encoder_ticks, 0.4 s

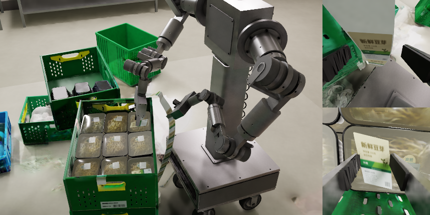R joints 144 -102 -118 -51 2 105 55, 454 -32 756, 16 -5 -99, -21 -98 1, 45. L joints 62 87 0 -93 3 65 -65, 232 -84 726, 32 -64 -70, -79 -59 18, 76. Camera 869 1471 1905, -28 -77 -56, -94 34 0
3691,893,710,1463,2075,3242,2672,45,2749,3034,2052,986,2080,2783,1314,76

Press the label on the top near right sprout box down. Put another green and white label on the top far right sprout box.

3683,902,689,1476,2095,3217,2682,30,2744,3046,2050,1011,2076,2772,1313,60
